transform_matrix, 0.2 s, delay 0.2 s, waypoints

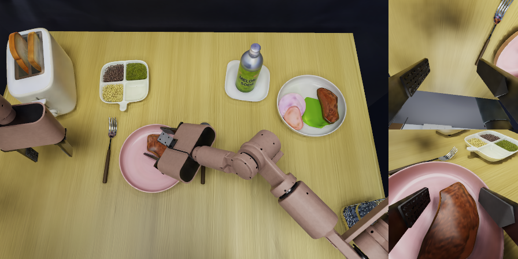R 504 142 37, 34 68 -65, 89 -45 0, 82. L 441 393 128, -13 -1 -99, 18 -98 -1, 82. Camera 261 -3 802, 35 5 -94, 4 -100 -4
right matrix: 0.297 0.891 0.344 0.504 0.581 -0.454 0.676 0.142 0.758 -0.001 -0.652 0.037; gripper: 0.082
left matrix: 0.975 0.178 -0.134 0.441 0.178 -0.984 -0.014 0.393 -0.134 -0.010 -0.991 0.128; gripper: 0.082

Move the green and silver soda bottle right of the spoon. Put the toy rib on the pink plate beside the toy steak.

right matrix: 0.294 0.891 0.345 0.497 0.582 -0.453 0.675 0.108 0.758 0.002 -0.652 0.085
left matrix: 0.996 0.077 0.035 0.466 0.079 -0.995 -0.058 0.333 0.030 0.060 -0.998 0.130
